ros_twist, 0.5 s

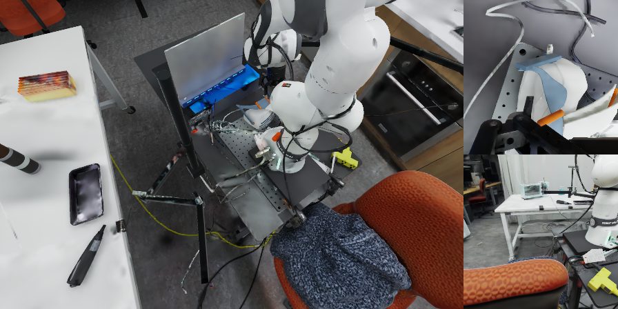R -118 -248 86, 3 22 -97, -38 91 20, 88. Camera 425 199 847, -26 -37 -89, -82 57 0

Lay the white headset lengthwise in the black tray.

twist: {linear: {x: 0.002, y: 0.014, z: -0.060}, angular: {x: 0.00, y: 0.00, z: 0.00}}
gripper: {position: 0.088}
